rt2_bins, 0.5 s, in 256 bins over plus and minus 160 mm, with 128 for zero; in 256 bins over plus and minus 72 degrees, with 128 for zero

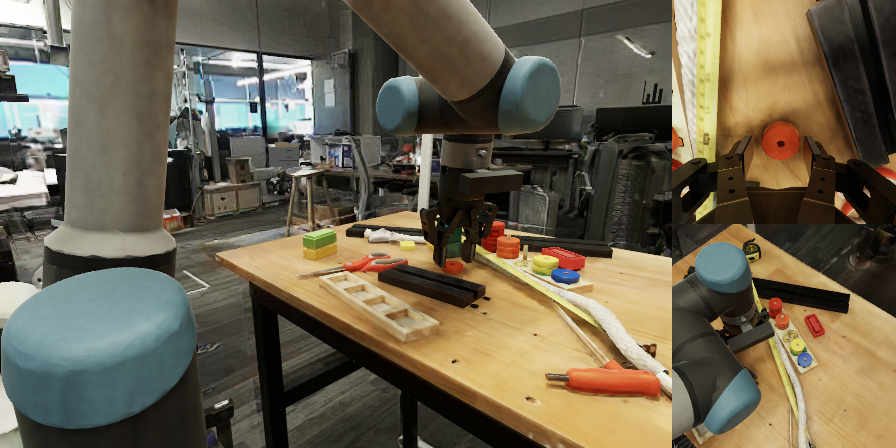R 533 70 28, 5 11 -99, -93 37 -1, 45. Camera -40 -308 244, 62 75 -23, 77 -64 -3

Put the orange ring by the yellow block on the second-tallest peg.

0 128 128 128 128 128 128 120
